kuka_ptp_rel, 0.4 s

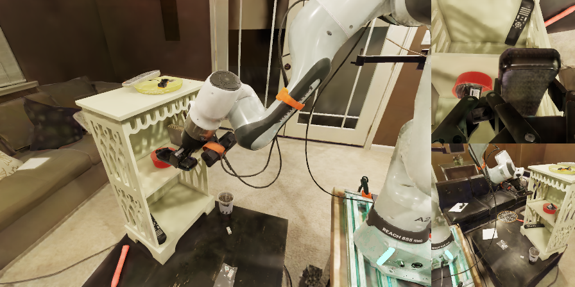R joints -5 7 12 -131 -49 165 59, 625 97 558, 53 -10 -84, 13 99 -3, 58. Camera 254 561 963, 39 -76 -51, -90 -44 -3

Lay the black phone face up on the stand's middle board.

PTP_REL {A1 0.64, A2 8.46, A3 -2.94, A4 6.09, A5 -6.18, A6 3.15, A7 2.45}
GRIP(18.7)
